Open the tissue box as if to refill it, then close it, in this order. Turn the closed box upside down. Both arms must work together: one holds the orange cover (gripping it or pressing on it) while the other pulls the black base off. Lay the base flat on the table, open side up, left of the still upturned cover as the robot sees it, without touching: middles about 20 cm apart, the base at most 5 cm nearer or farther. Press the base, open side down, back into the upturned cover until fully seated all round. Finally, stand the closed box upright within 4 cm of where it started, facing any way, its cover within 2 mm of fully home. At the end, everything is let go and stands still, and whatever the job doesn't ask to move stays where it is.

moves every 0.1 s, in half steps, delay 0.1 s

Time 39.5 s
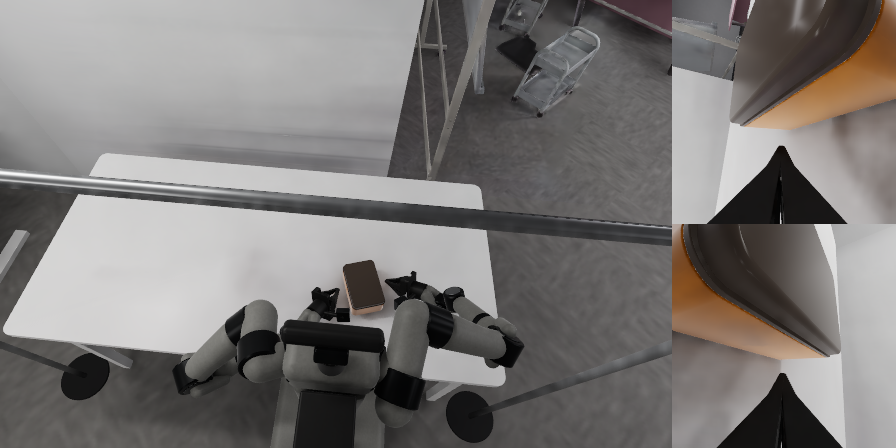C558 R545809384418536545489414549000e601734308 L504809375556535575510587452000e410764296

hold
R488504494 L517506500
R474508489 L534514499
R472506486 L534516499
R478508487e502520479 L522512503
R483504490496498501500e502524476 L512502506
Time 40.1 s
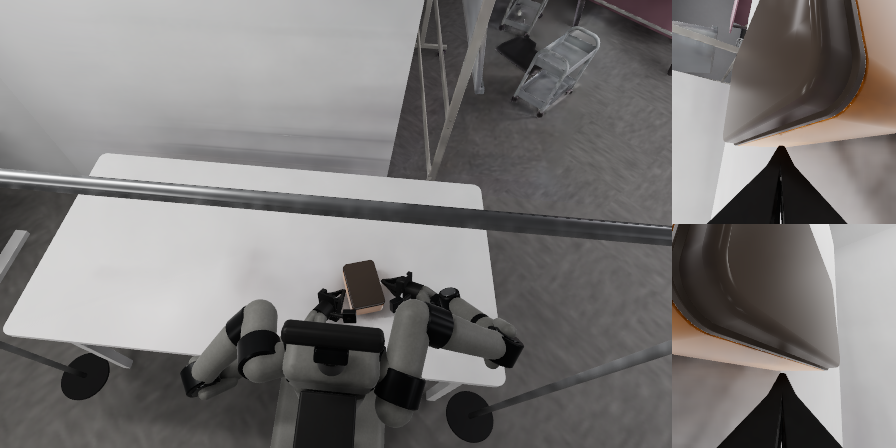C558 R541809383418534546490413548000e601735308 L510810375557534575512586451000e414767295

R485510484494496502500 L508502501498502501500
R478510474494494505500 L510498497499504498500
R468508471493492508500 L515494496
R470496473489492506500 L515484496496504498500
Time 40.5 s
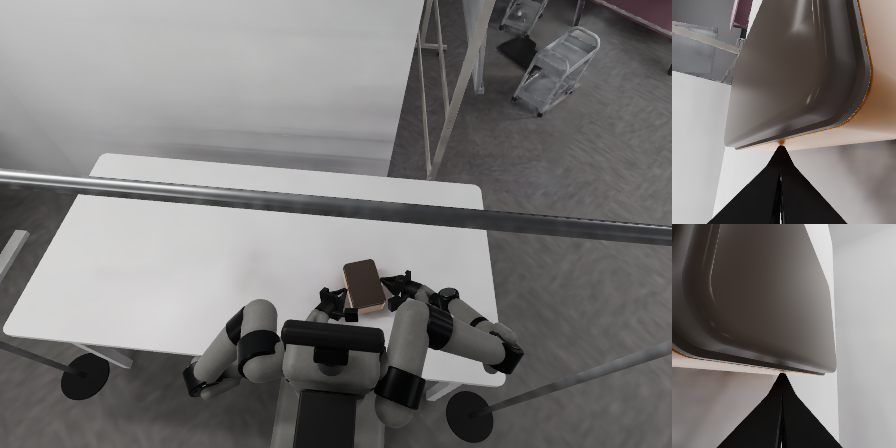C558 R541808384418534546490412547000e601737305 L511809375556534575512587451000e415768296

R471484474486492505500e507498482 L513474498492504496500
R459468468471492502500e514474485 L502456496477508490500
R448456464458492504500 L491444494466512485500e446442545
R434450459440492500500 L480438493451516482500e426396588
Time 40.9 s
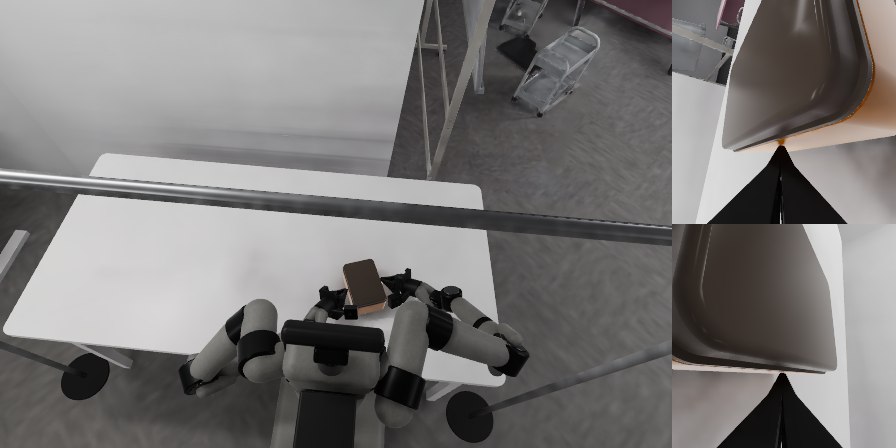C558 R540805383420542542488419558000e603733304 L511806374560542568513579440000e411763299

R426442461432494499500 L475434494441518482500
R423444461428494501500 L472438493437518483500
R420448463428494504500 L472442496438518481500
R420460460426496505500 L472454493437516483500
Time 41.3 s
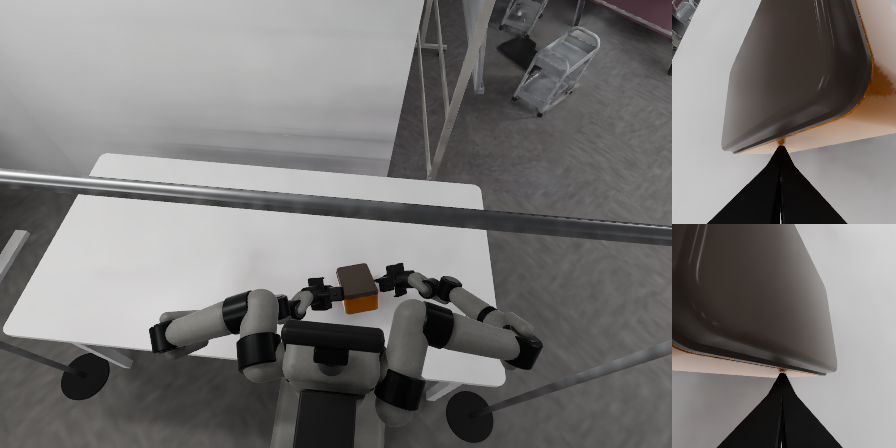C558 R533799378424562519487457589000e604721305 L503799371570560538514541410000e399738315

R417464463428498507500 L471464492437516483500e489408528
R416470461429498509500 L470476490435514484500e499428528
R414470462428498511500 L465480494433514488500
R416472465428500511500 L468484494432512489500
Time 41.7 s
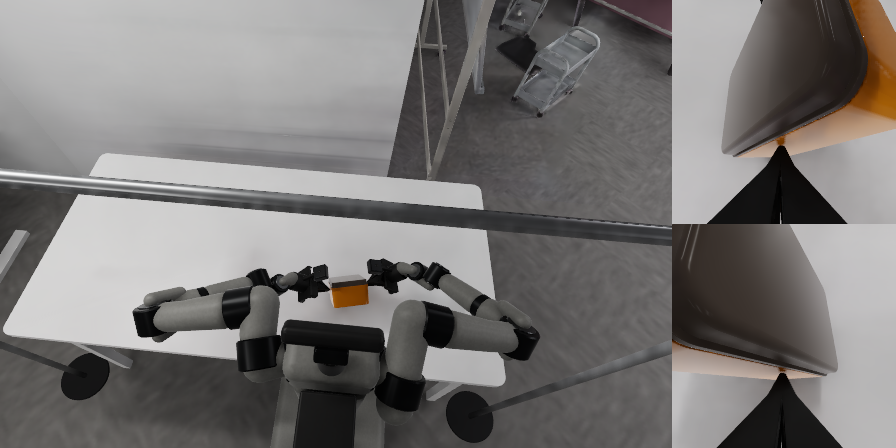C558 R525797373426566490493507600000e603719310 L495795368578562500508491401000e396722320

R419476466427500510500 L470488493431512492500
R422480466426500508500 L473488490431512495500
R423480468424502509500 L472488493431512495500
R428486471430502510500 L478494497436510495500
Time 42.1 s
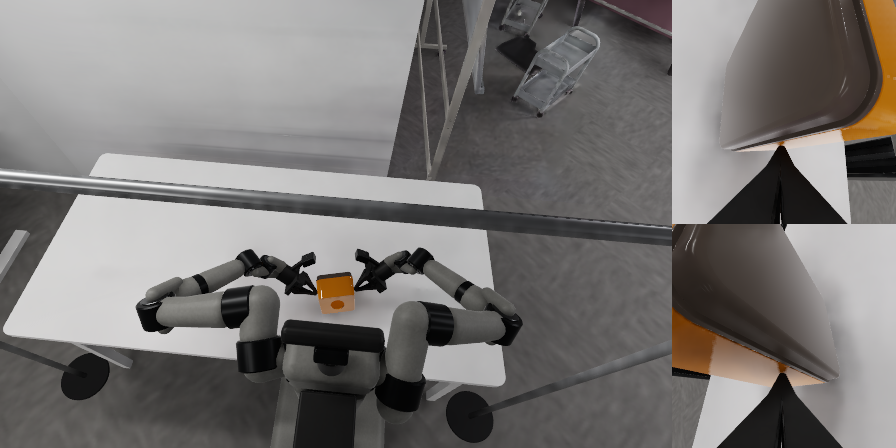C558 R516796368424554464500555583000e597725320 L486795364578551465501443418000e398722325

R434492472438502511500 L482500496441508495500
R443498478451500512500 L490506497454508495500
R447502480460500513500 L496510501466508495500
R458502491474498512500 L506510511484504495500
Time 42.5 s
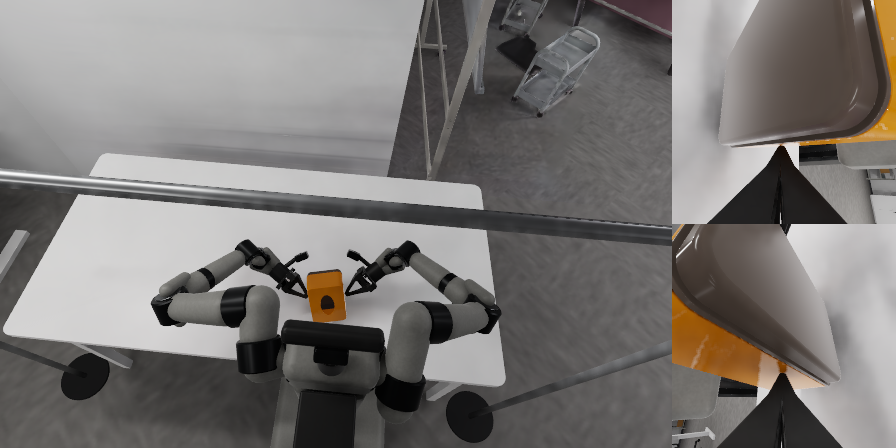C558 R510798365422538450504582557000e590732328 L479798363576533444498416446000e402729330

R467500500488496511500 L514508519495502496500
R471492522496496511500 L518502534e524510529
R469490538498496511500 L517500550e531510534
R466490548516494511500 L518502557519502496500
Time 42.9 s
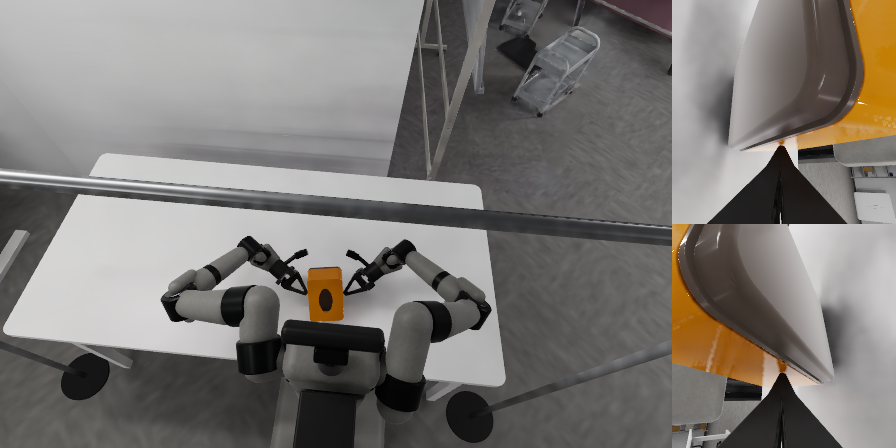C558 R509801368421533448504587550000e586736332 L478800368576531443498413451000e406732334

R470494553530494510500 L525504559532502493500
R470502553537496510500 L525512556537502492500
R466510548537496510500 L524520549534502492500
R464516535533496510500 L523528538531502492500
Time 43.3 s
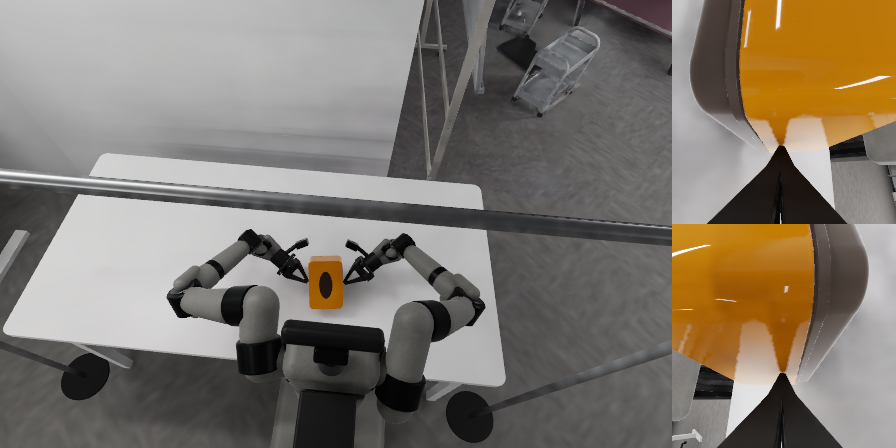C558 R509804379422544455504575566000e584737334 L478803379576542449497425434000e408734337

R463518528528496511500 L524528532530502493500
R463514518524496512500 L525524524525502494500
R462512513521496512500 L526520518522502493500
R463508508518496511500 L526514511517502492500
